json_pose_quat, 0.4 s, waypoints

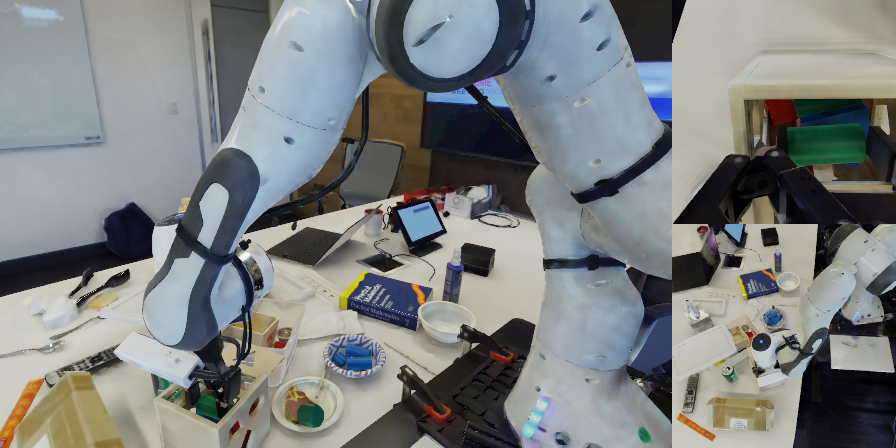R 428 353 122, -3 -1 -100, 93 37 -3, 60. Camera -100 555 651, 69 -64 -34, -67 -74 3
{"arm": {"position": [0.428, 0.353, 0.122], "rotation": [0.006, -0.561, -0.827, 0.013], "gripper": 0.060}}

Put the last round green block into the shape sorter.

{"arm": {"position": [0.435, 0.356, 0.111], "rotation": [0.002, -0.550, -0.835, -0.002], "gripper": 0.072}}
